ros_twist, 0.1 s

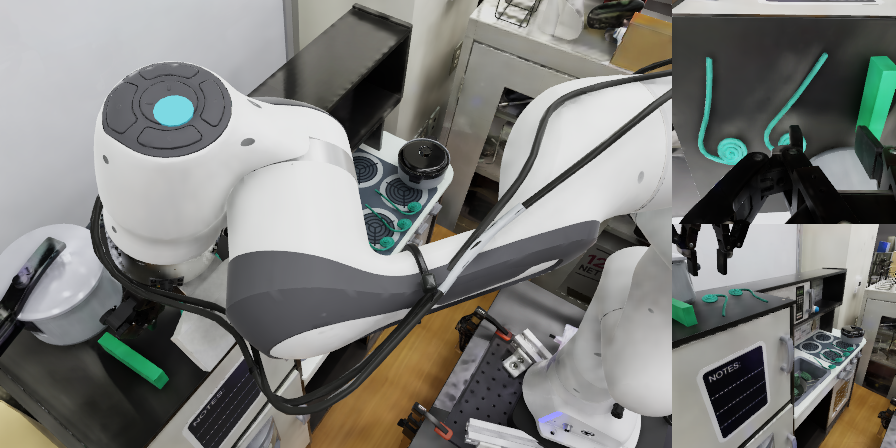R 520 384 444, 30 5 -95, 4 100 6, 44. Camera 215 506 964, 31 -50 -81, -85 -53 0

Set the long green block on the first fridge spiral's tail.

twist: {linear: {x: 0.013, y: 0.066, z: -0.019}, angular: {x: -0.08, y: -0.09, z: 0.04}}
gripper: {position: 0.044}
